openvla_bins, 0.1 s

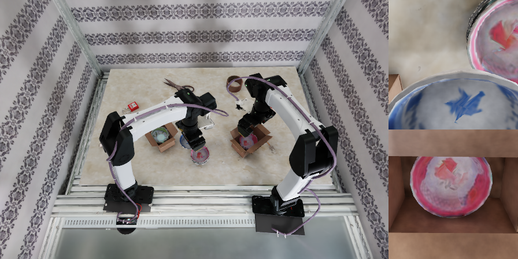R 245 -10 883, 3 51 86, 78 -55 29, 92. L -17 37 880, 0 51 86, 53 73 -43, 80. Camera 925, -2 -50 -87

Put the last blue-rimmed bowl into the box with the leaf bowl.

128 128 128 128 128 128 254 119 122 131 128 128 127 183
